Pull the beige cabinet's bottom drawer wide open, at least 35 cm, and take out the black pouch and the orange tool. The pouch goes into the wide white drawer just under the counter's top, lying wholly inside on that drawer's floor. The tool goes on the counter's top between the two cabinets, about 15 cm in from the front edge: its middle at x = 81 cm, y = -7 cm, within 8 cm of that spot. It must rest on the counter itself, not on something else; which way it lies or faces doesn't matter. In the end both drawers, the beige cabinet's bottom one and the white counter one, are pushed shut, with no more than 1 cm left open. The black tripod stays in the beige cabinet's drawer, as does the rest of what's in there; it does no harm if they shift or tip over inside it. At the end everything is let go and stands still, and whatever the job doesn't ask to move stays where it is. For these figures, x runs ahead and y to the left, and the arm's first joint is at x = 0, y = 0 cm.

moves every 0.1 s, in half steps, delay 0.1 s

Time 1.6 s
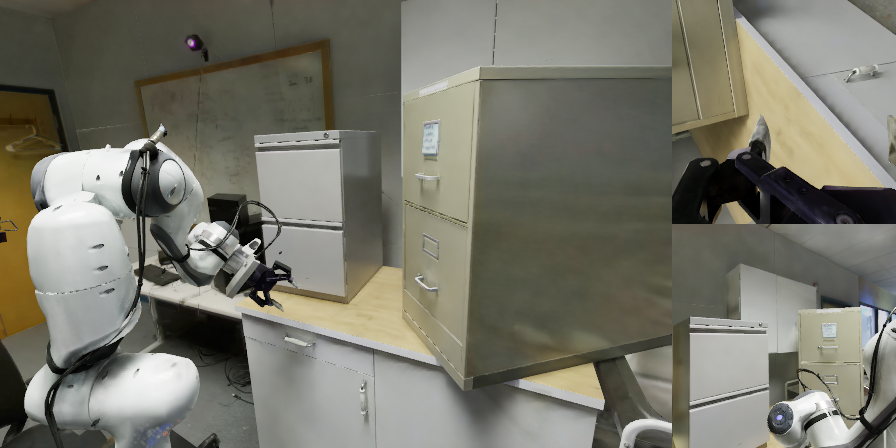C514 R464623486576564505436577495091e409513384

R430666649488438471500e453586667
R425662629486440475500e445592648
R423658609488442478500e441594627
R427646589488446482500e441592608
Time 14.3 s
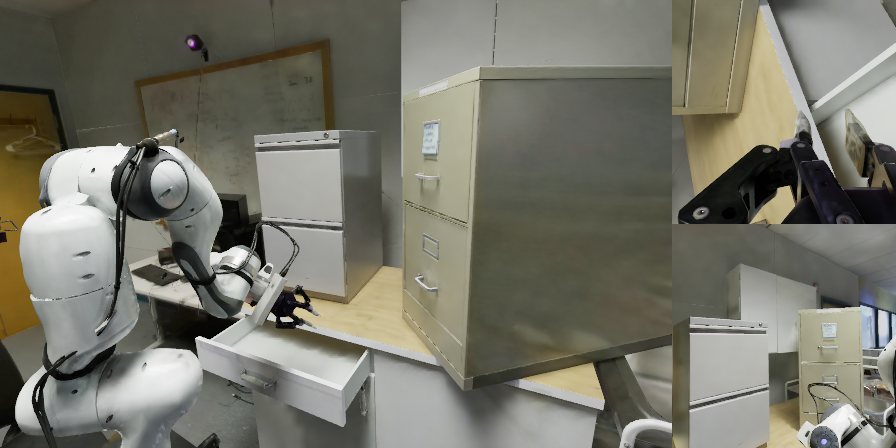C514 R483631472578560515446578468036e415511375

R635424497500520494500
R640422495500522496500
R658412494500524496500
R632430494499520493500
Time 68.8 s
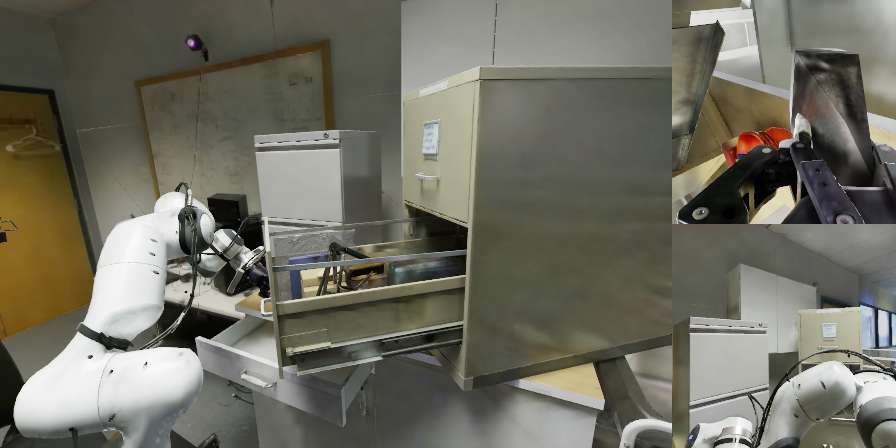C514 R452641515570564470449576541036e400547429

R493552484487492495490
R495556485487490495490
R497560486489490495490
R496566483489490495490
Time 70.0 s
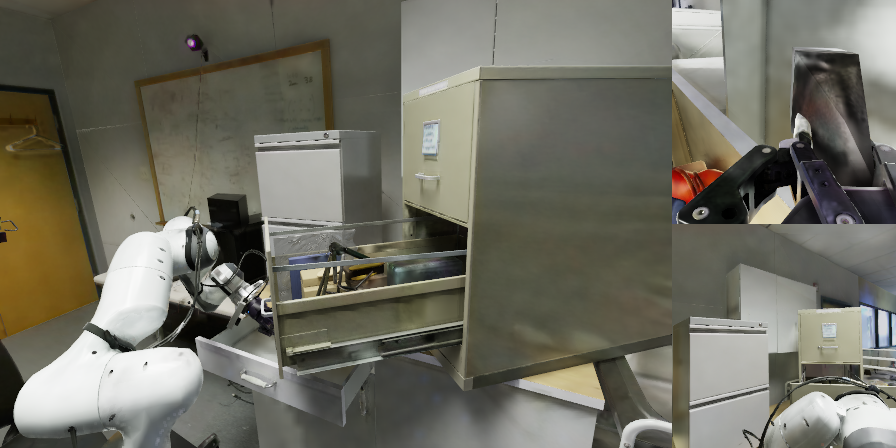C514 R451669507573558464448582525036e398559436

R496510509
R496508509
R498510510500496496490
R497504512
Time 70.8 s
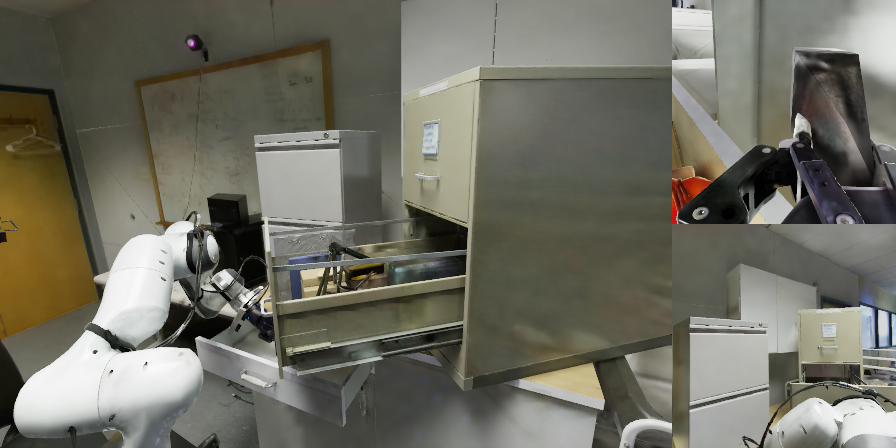C514 R451673506574557464448582524036e398562437

R497492514
R496494509
R498496504
hold
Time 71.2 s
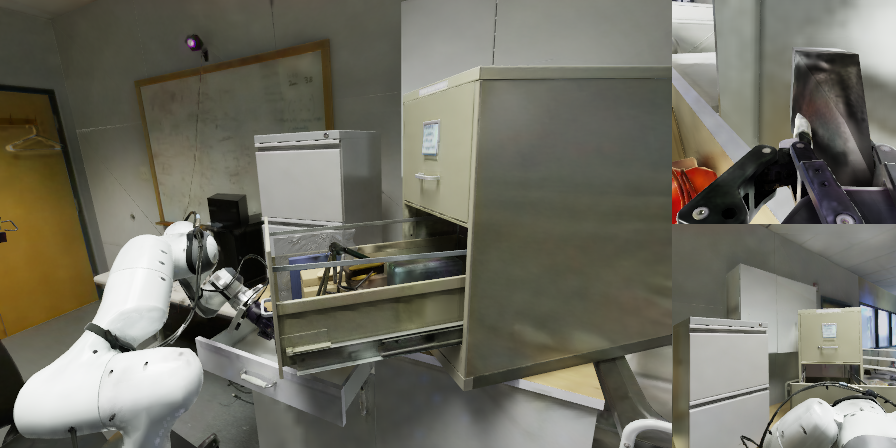C514 R451672508575557466448582524036e398562437

R502498496
R502498494
R502496494
R502496496
R501496498
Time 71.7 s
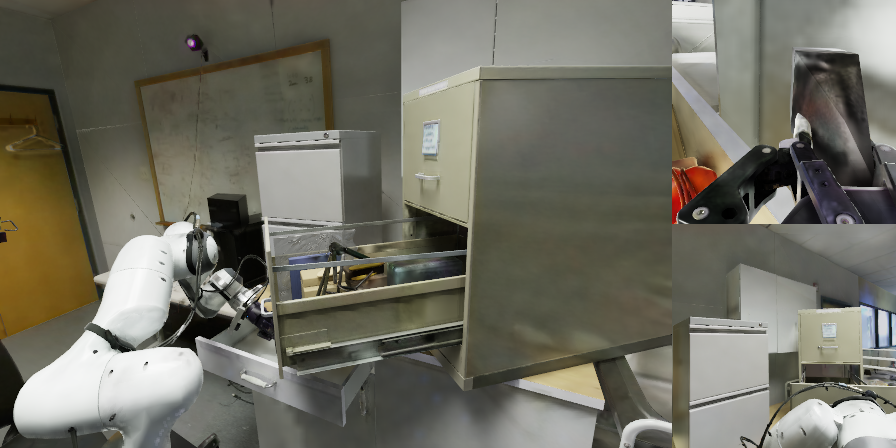C514 R451672508575556466449583524036e397562437

hold
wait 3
R501518498
R499536497
R499548497
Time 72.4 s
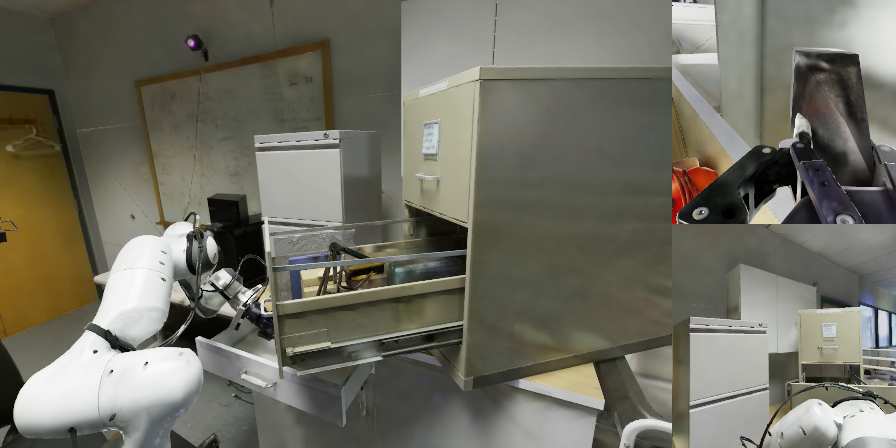C514 R451672508575556465449583524036e397563437

R498554499
R498548504
R497540507
R497528512503498503521
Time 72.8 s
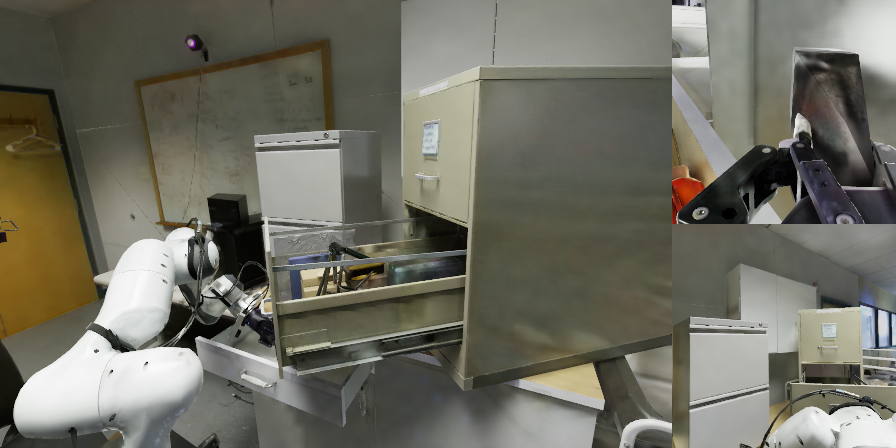C514 R451678506576554464451584523036e397566438

R497518512503498503521
R497512512503498503520
R498510510503498503513
R499510508
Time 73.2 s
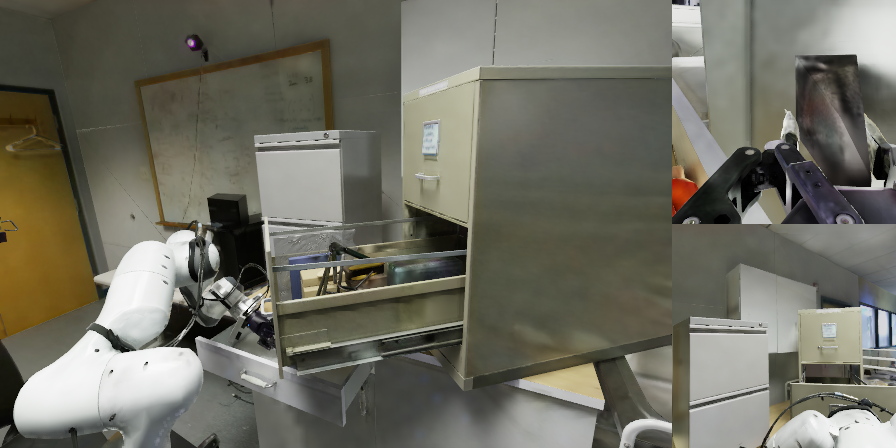C514 R451680506576554464451584523055e397568439

R498512506
R498512506
R498510506
R499508502
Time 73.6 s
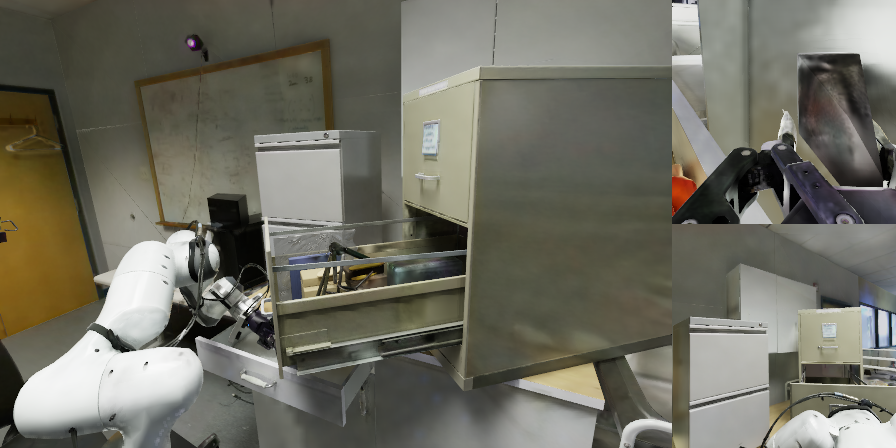C514 R451680507576555465450584523056e397568439

R500506500
hold
hold
R479492509
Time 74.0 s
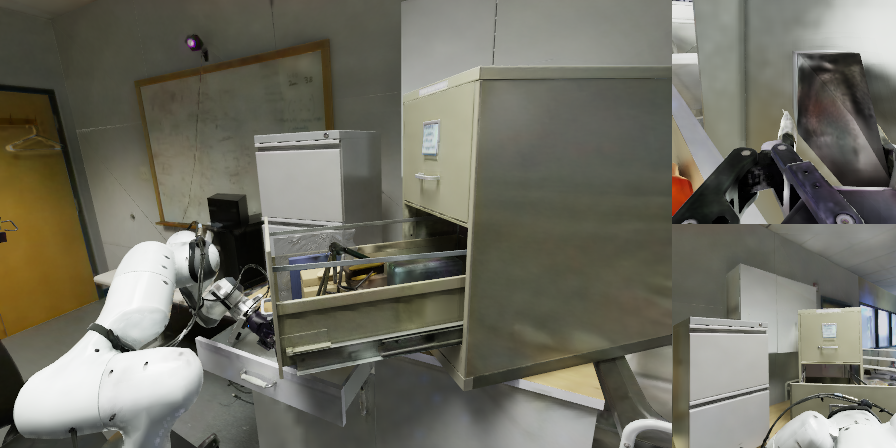C514 R451681507576555466450583523056e397568439

R456482519
R435454527
R424426527
R408408503502496496460
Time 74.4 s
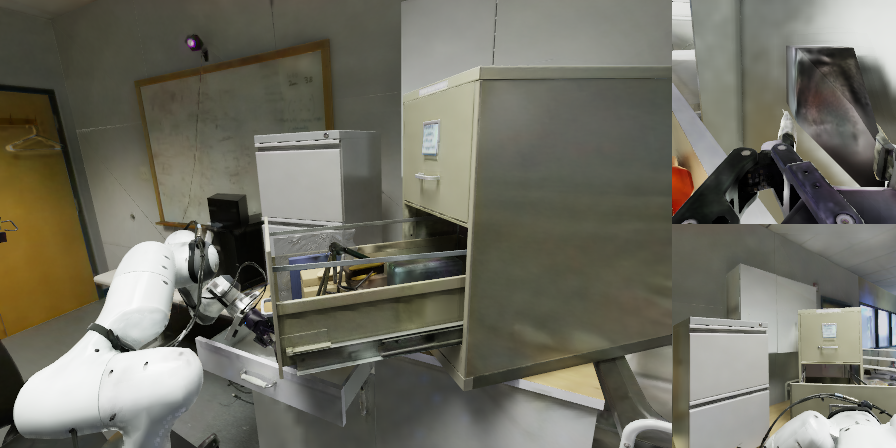C514 R446678511576557467449582524056e396568438

R395398481504490495460
R396408453505486493460
R404416433506486490460
R416426420507486488468
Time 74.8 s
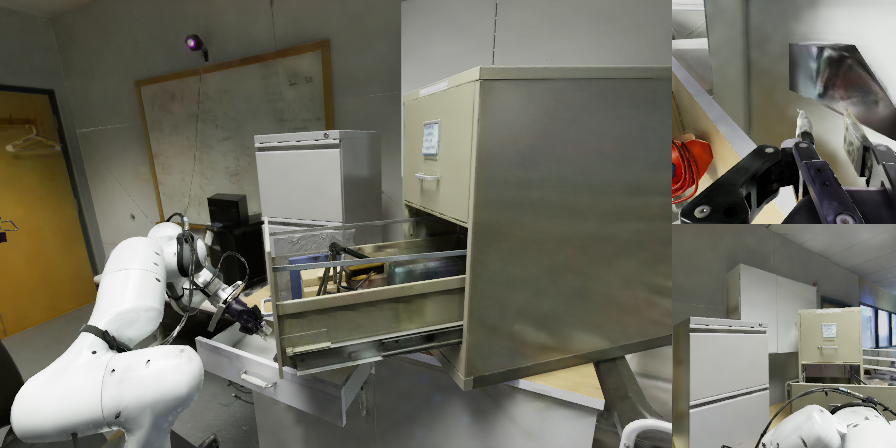C514 R433669514578557473449582525033e390563436

R445444428506488490478
R451456424506488490488
R450464421508486490500
R441470417509484489500
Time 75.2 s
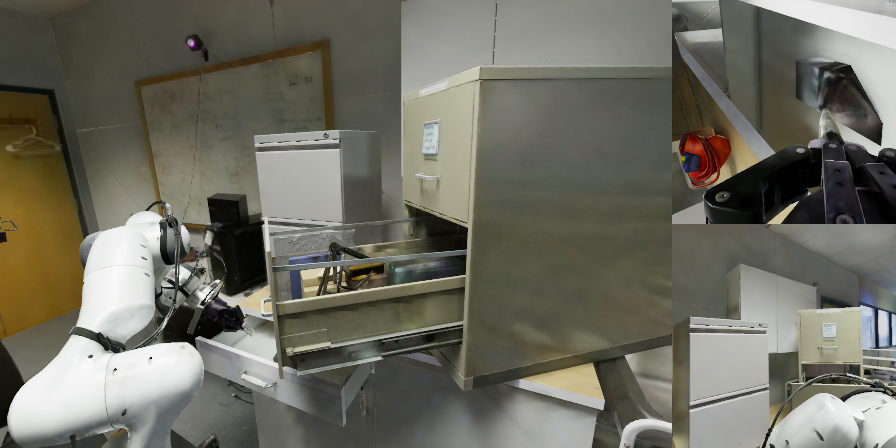C514 R420661506583553481452584524001e384552428

R451474430508486492500
R450488427510484491500
R454504427512480492500
R452514422513478490500
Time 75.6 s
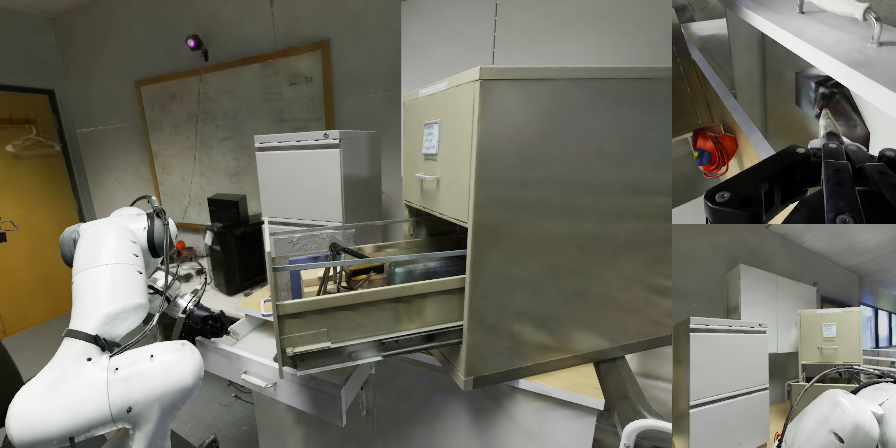C514 R411660498586550489454585524001e379546423

R458534422513476490500
R464548429513476490500
R473560435513474490500
R487542452509482493500
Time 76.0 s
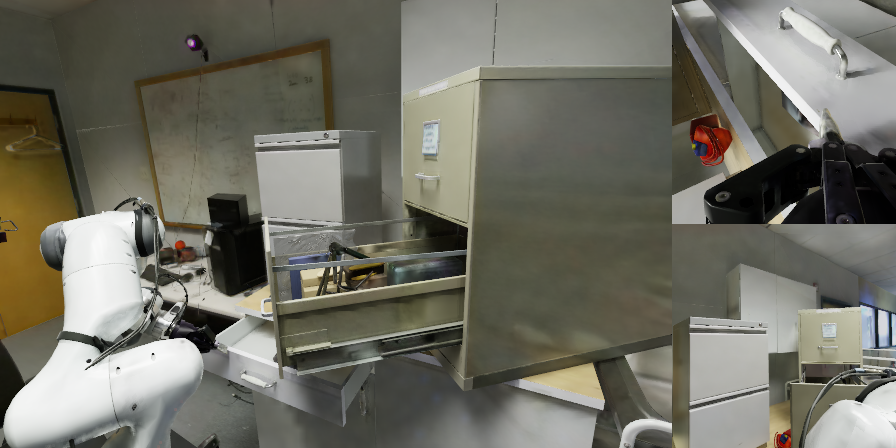C514 R403667490589546503455586525001e375544419

R496552468509482493500
R499564480509480493500
R503554488509484493500
R515548506508486492500
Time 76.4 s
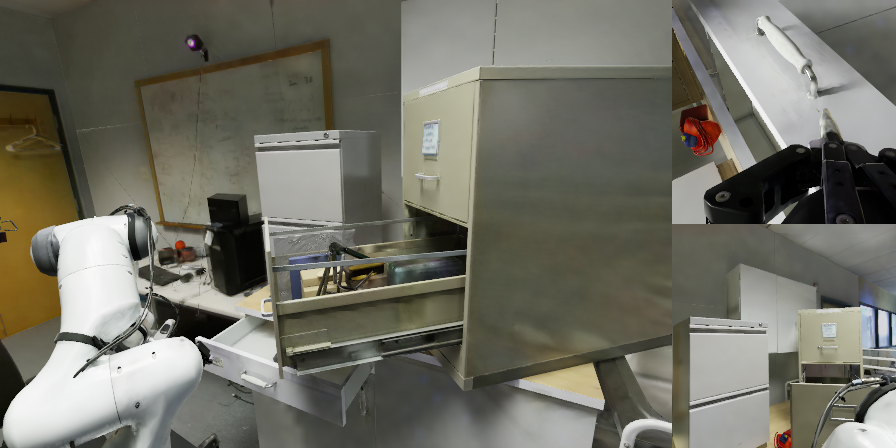C514 R400676486589543514455586524001e371547419

R524538525508488492500
R529522540504492495500
R533512546503494497500
R531502550
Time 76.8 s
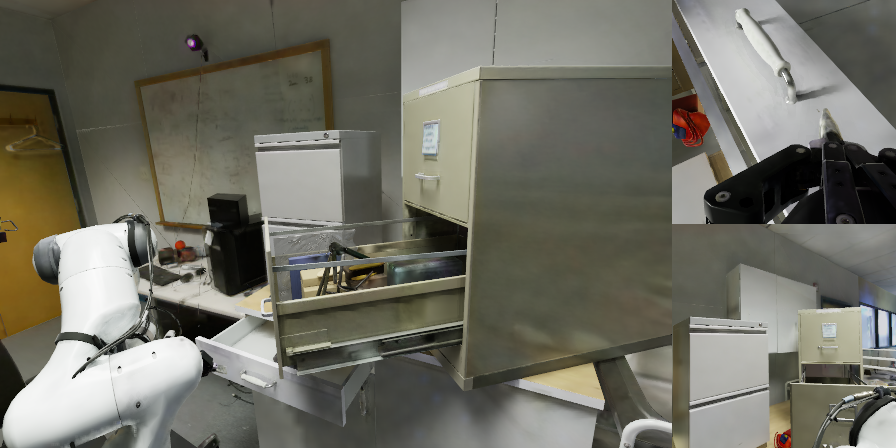C514 R402682487590540520456587524001e369551421

R531498552503498497500
R536498560502496496500
R542498571
R553498591502492496500
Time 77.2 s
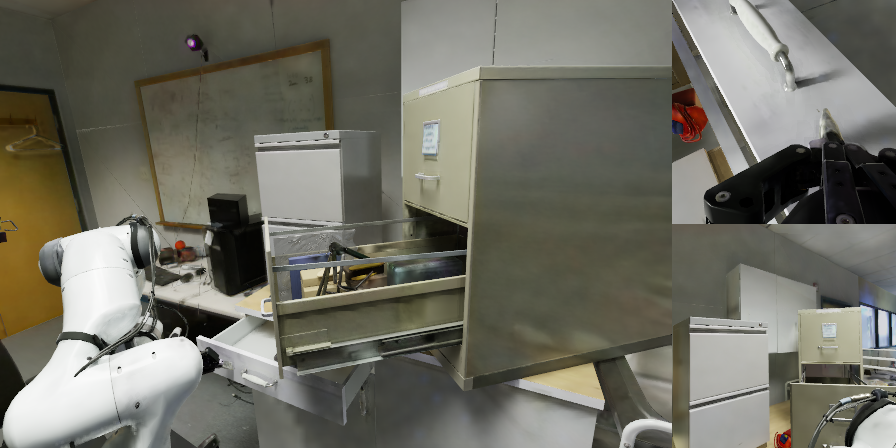C514 R406682494590539521456586526001e370553423

R562498606502492496500
R562498606500492496500
R564498608500492496500
R564498608500492496500
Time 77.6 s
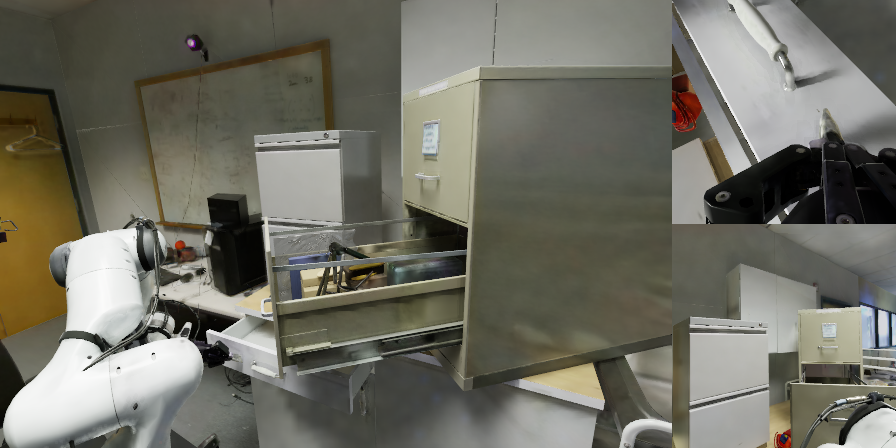C514 R412683504589538524456586527001e372556426

R565498611500490496500
R551498586500492496500
R552498589500492496500
R553498591499492493500
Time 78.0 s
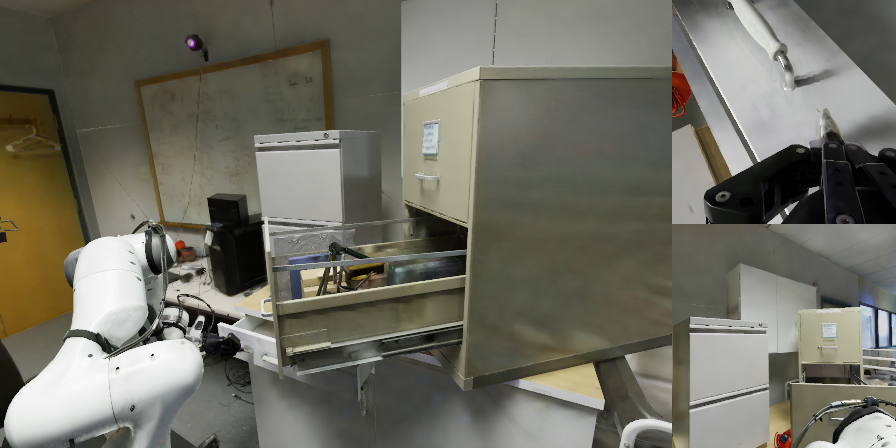C514 R418683516589538526456585527001e375560429

R558496600499492493500
R549496585499492493500
R553496591500492496500
R556496596500492496500
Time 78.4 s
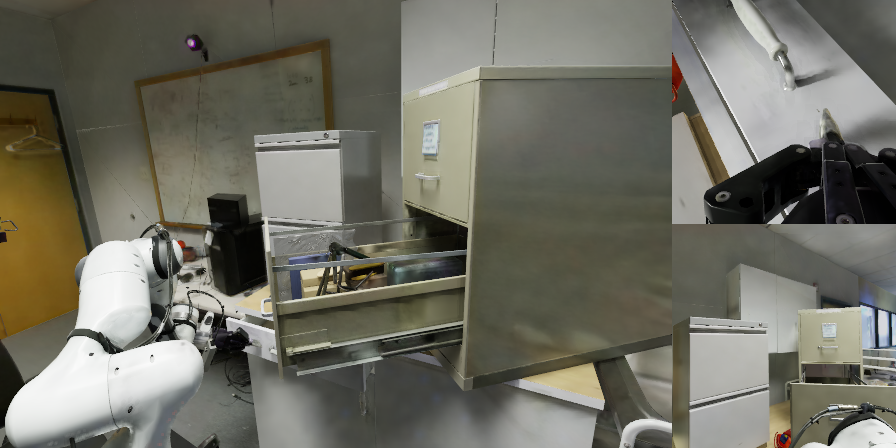C514 R424683525589537528456586527001e377565432

R559496604500490496500
R549496585500492494500
R549496585500492494500
R545496579500492494500
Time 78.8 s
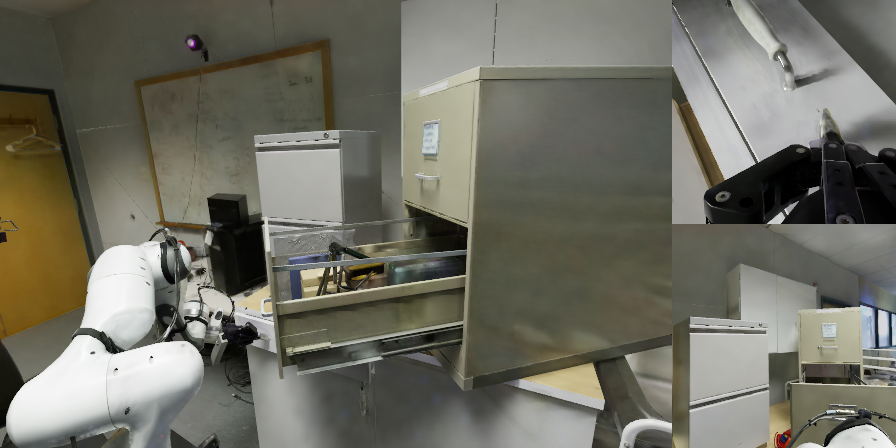C514 R429683535588536530456585527001e381569435

R542496576500492494500
R539496572498492495500
R535496566498492495500
R529496555498492495500
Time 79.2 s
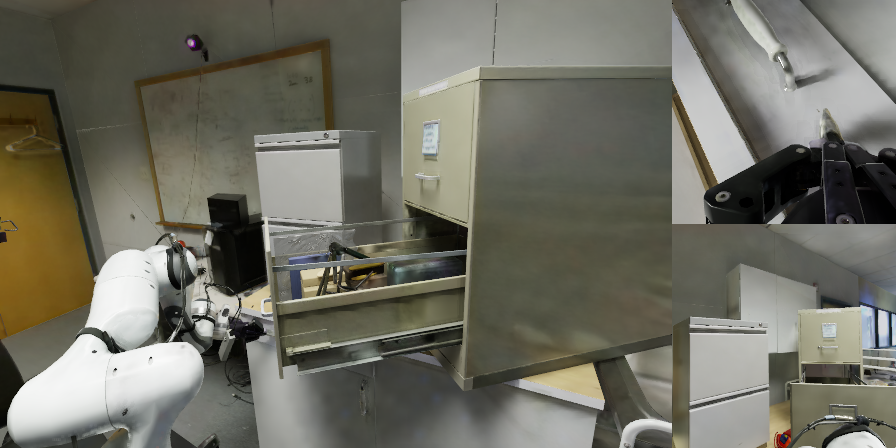C514 R433683542588535531456585528001e383574437

R500500500500500500500
R500500500
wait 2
R486498475
R471498449
R470498442
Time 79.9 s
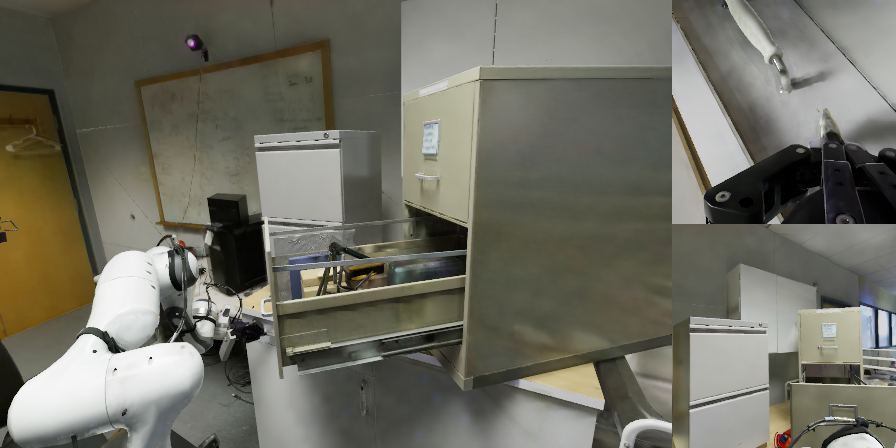C514 R433684542588536531456585527001e383575437

R460488423
R459476410
R471468423
R481442414499502497500
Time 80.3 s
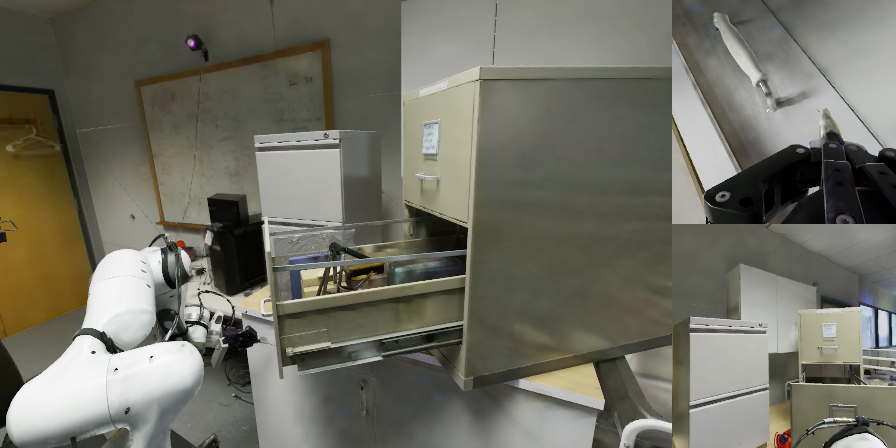C514 R428687535588536531455585527001e380573435

R490418407498504495500
R501386397499506493500
R507362388499508493500
R508388408498506495500
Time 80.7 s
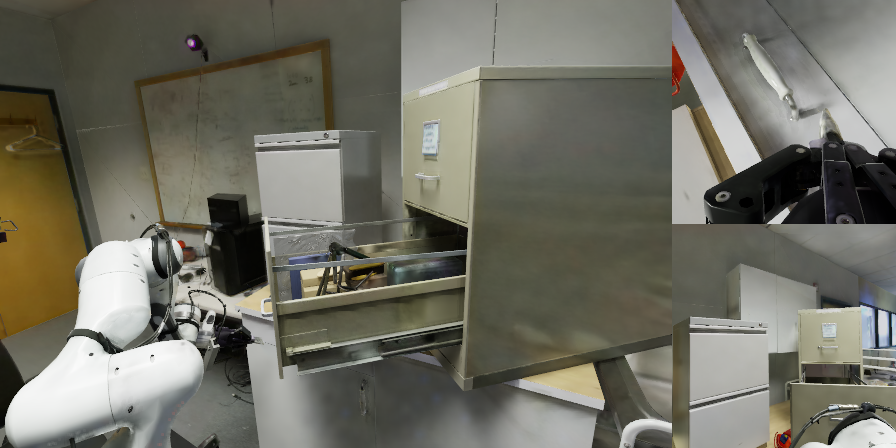C514 R425679525589534530457586528001e377562431

R512384403
R517380395
R522368384
R515394405
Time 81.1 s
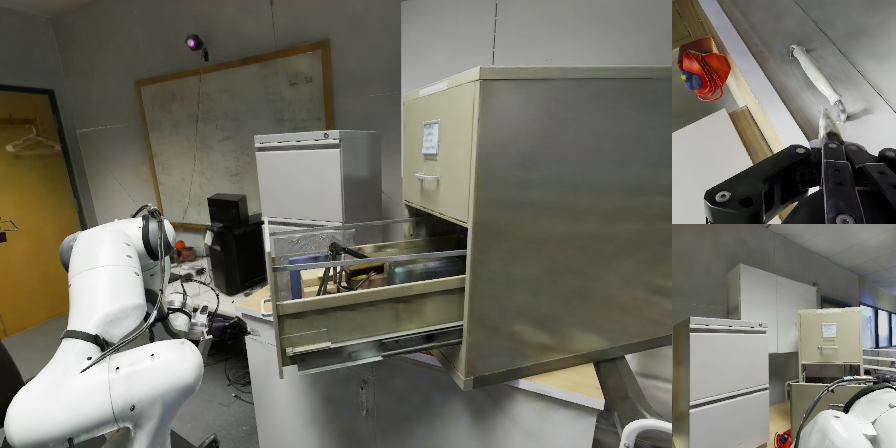C514 R425667517590534528459587529001e378550425

R515388400499502497500
R517384395
R521372385
R523362380497502497500
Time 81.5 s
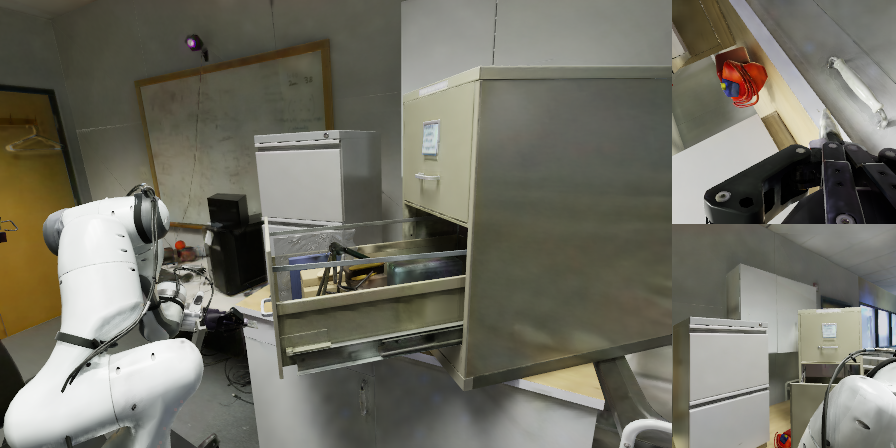C514 R427650505591533527460587530001e382535414

R521394403
R523392401
R532392401494500498500
R542380394493500495500
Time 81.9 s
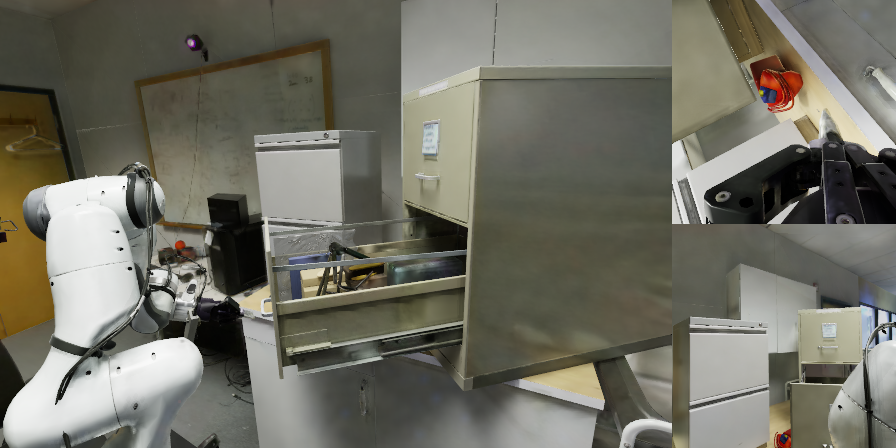C514 R429635495591532526461587531001e388523401

R556386402494500498500
R569396412494498498500
R565428432494498500500
R554456449494498500500
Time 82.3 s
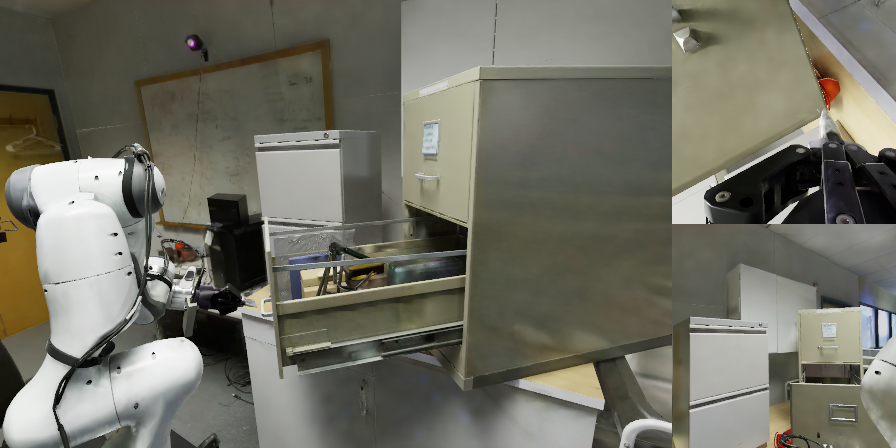C514 R434621486592530525463587532001e396515389

R541478463494498500500
R531490472494498500500
R529496477492498499500
R529496482493498501500
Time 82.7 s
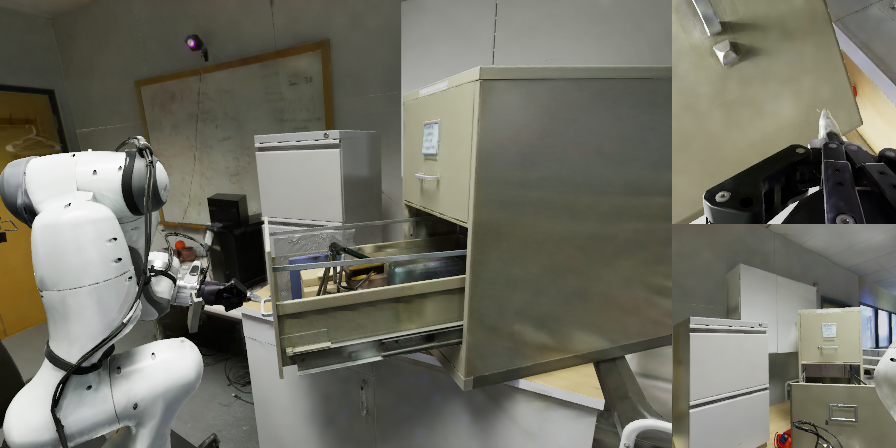C514 R440616482592530525463587532001e401513382

R525496482493498501500
R520498482493498501500
R513500484492498503500
R509502482492498503500
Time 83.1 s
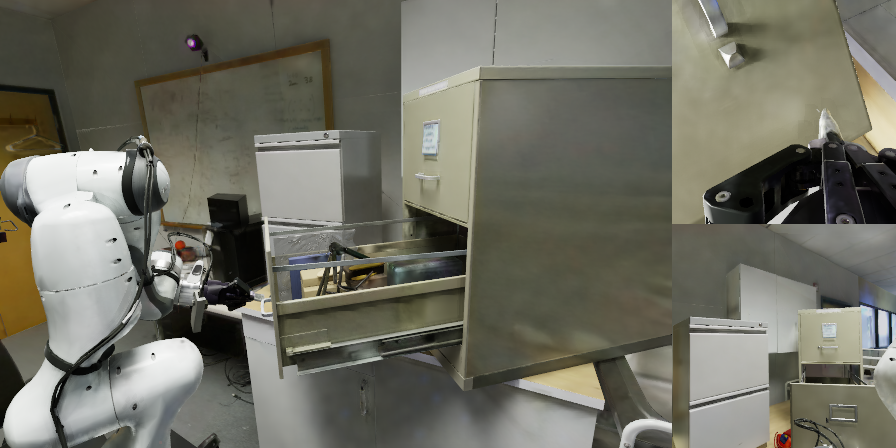C514 R443615482592529525464588532001e402512382

R509502484494498504500
R509502484494498504500
R508500486495498502500
R505500489
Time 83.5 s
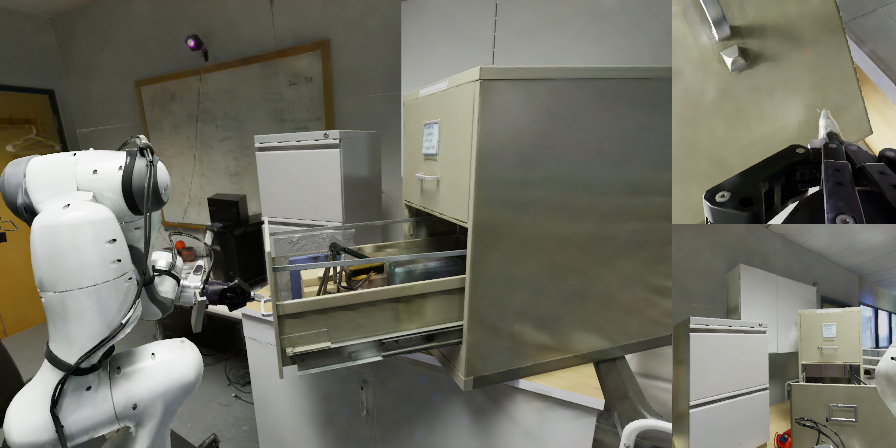C514 R443615481592530525463588531001e402512381

R500500494
hold
hold
hold
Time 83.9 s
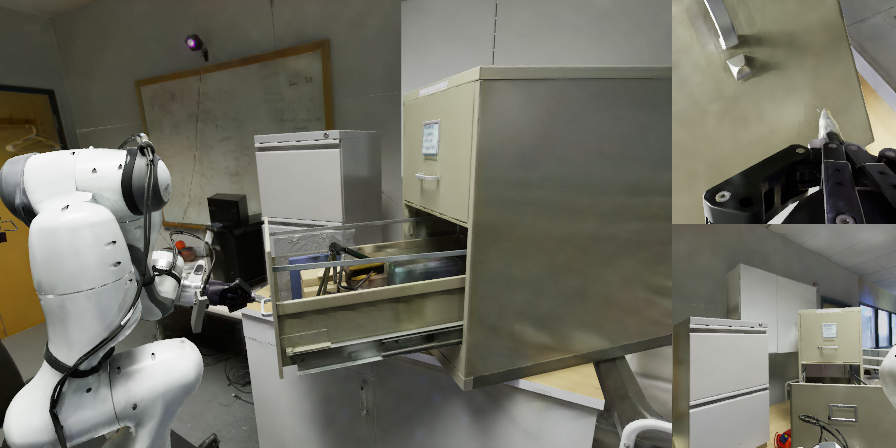C514 R444615480592531525462588529001e404512379

hold
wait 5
R513500505
R525500508
R541500510
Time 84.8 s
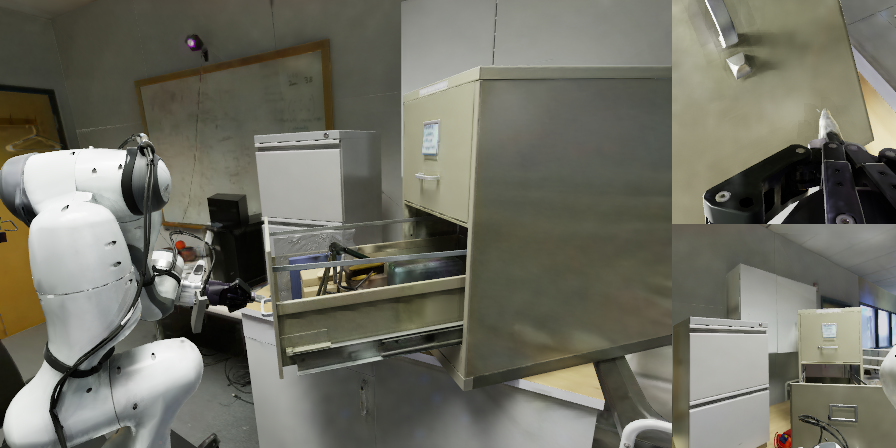C514 R444615480592531525463588529001e404512379

R551502512
R569504516
R595502517
R620502519
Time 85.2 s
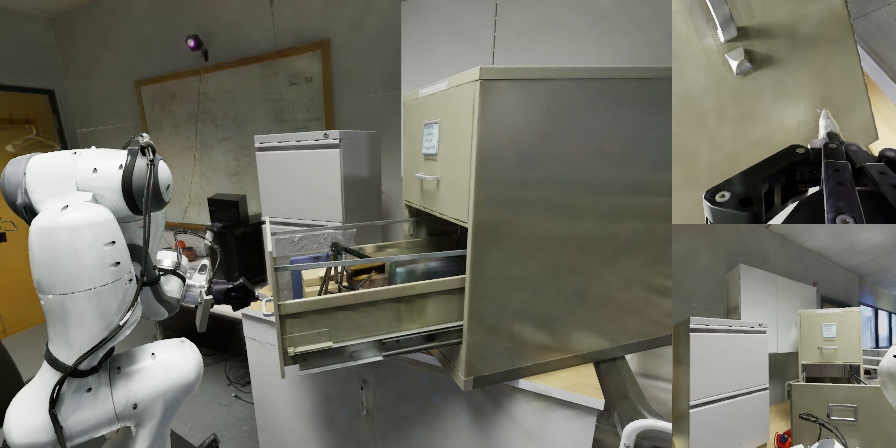C514 R447615482591531527462588529001e405512379

R635500519
R629500516
R628500516
R625500517498506499500
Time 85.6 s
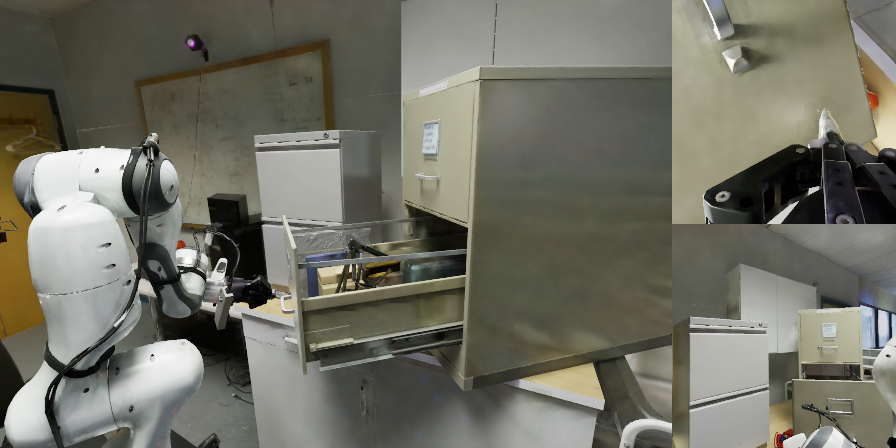C514 R460615485591531528461588529001e407512380

R627500518498506499500
R631500517498508499500
R637500520498508499500
R639500520496508498500
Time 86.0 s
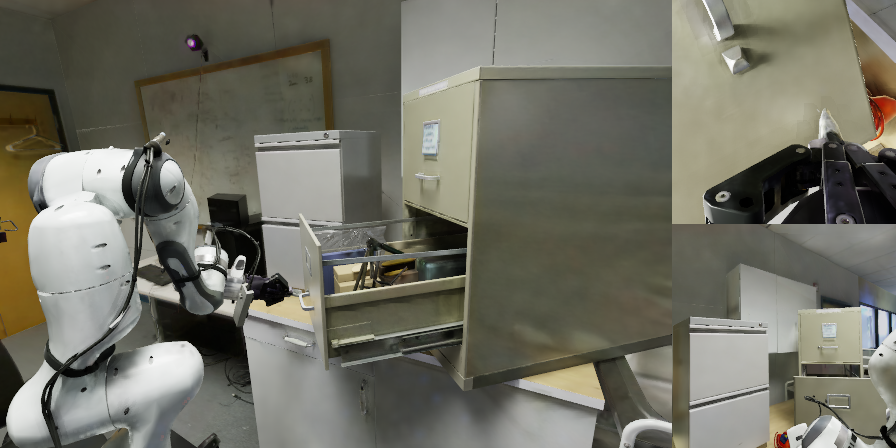C514 R473615488591532528461587529001e409512381

R641500521497508497500
R641500519497508497500
R639500520497506497500
R641500521499506497500
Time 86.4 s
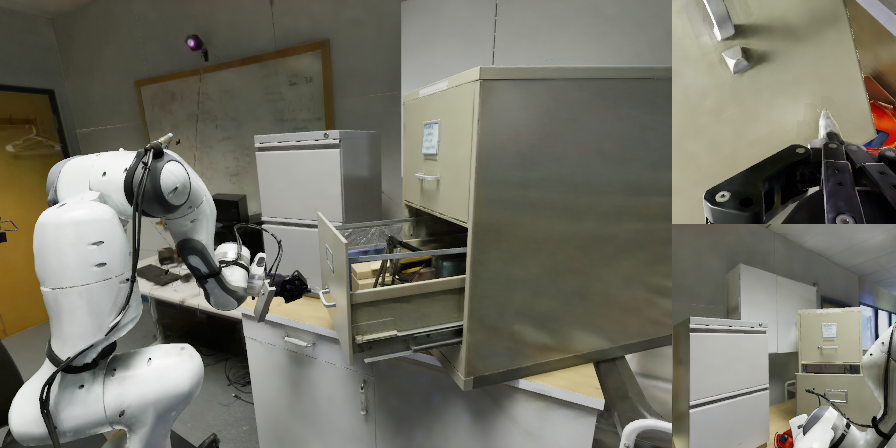C514 R487615491591532528460587529001e411513385

R641500521499506497500
R639500520499506497500
R641500521500508496500
R641500521500508496500
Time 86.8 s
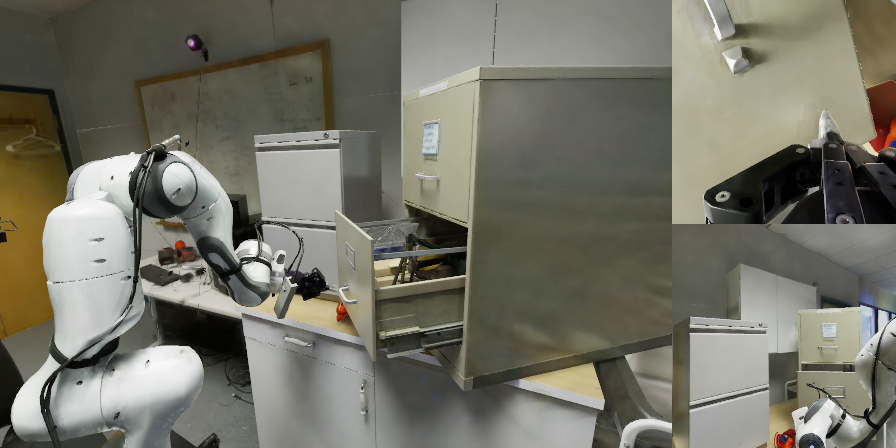C514 R501615493590533528460587528001e413515390

R641500521500506496500
R642500522500506496500
R644500523500506496500
R642500522500506496500
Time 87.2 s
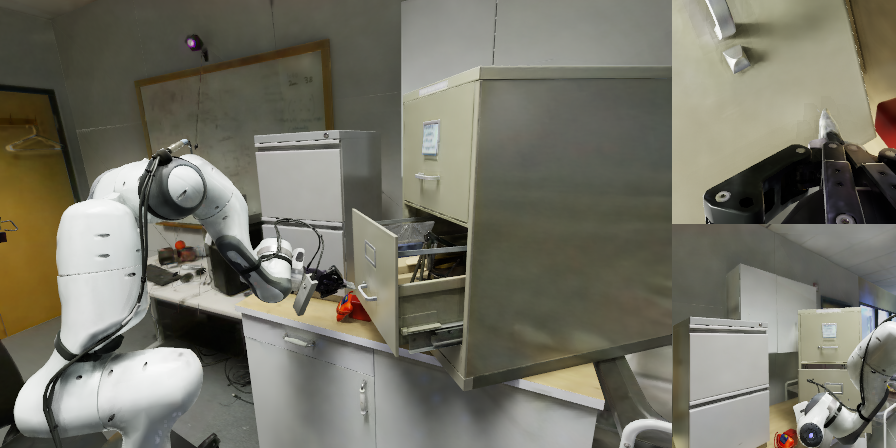C514 R515615496591533527460587528001e415518397

R644500523500506496500
R644500523500506496500
R644500523500504496500
R644500523500504496500
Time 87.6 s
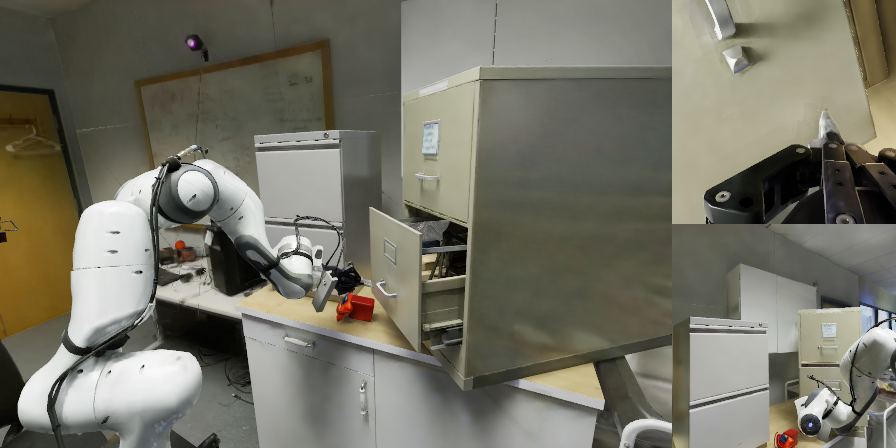C514 R529615499591533527460587528001e418523404

R646500523500504496500
R632500520500504496500
R629502518500504496500
R622502518500504496500
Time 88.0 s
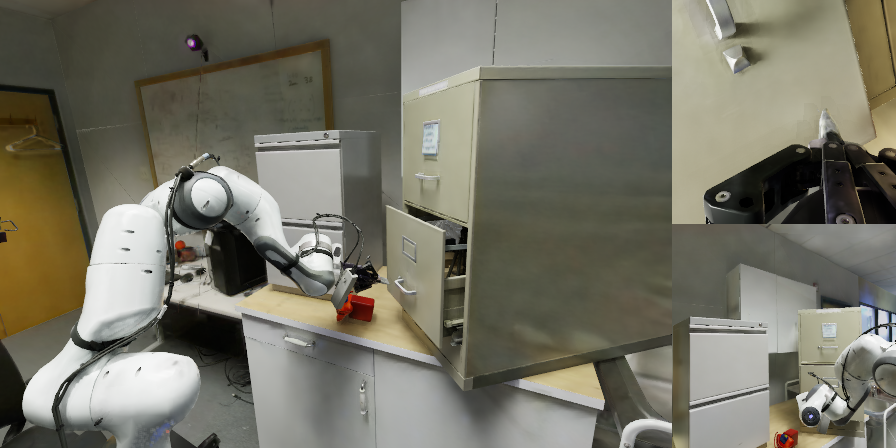C514 R543615502591533527460587528001e423528410

R602502514502504496500
R592502512502506496500
R586502512502506496500
R570502507503506499500
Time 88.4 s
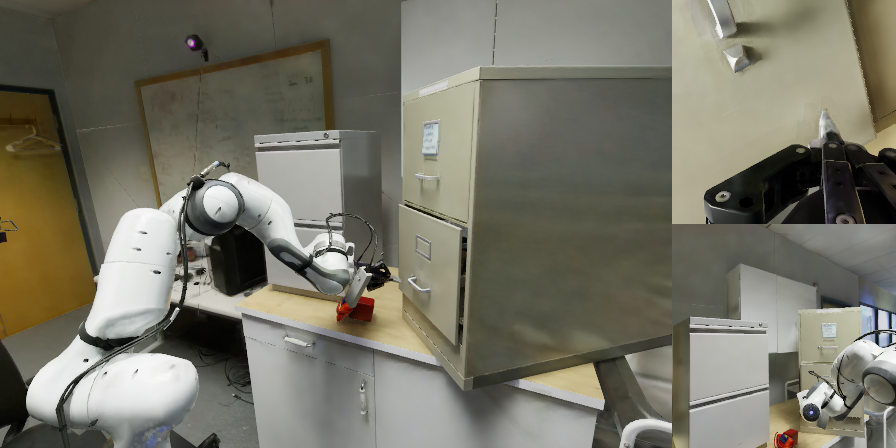C514 R553615504591532527461588527001e427533415

R564502507
R559502505
R554502505
R552502504
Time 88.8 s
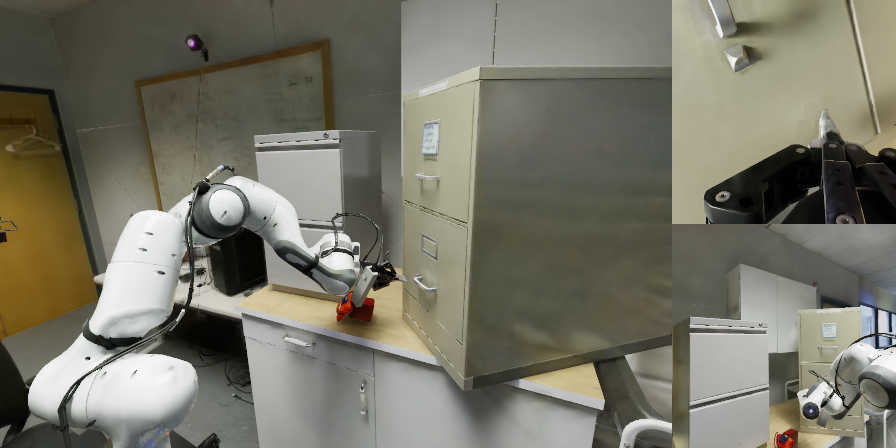C514 R557615505591531526462588527001e429535416

R540502502
R532502500
R527502498
R520502498
R515502495
R511502494
R511502494
R511502494
R511502494
R511502494
R511502494
R511502494
R511502494
R511502494
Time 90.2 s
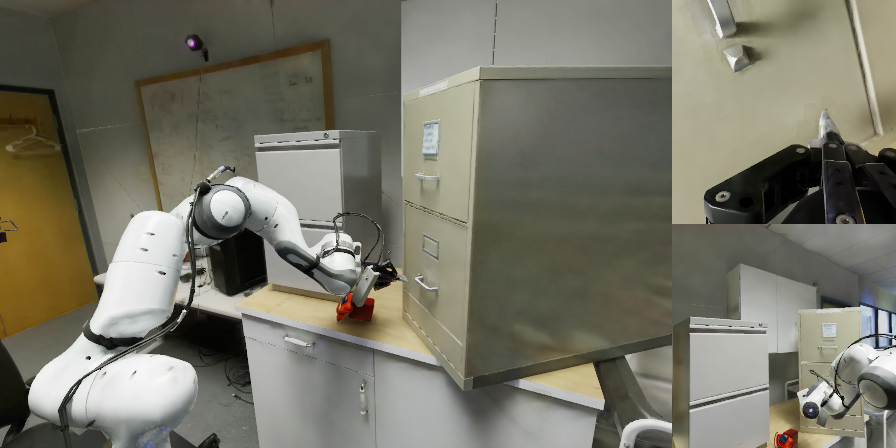C514 R558616506591532526461588527001e430536417

R510502496
R510502496
R510502496
R510502496
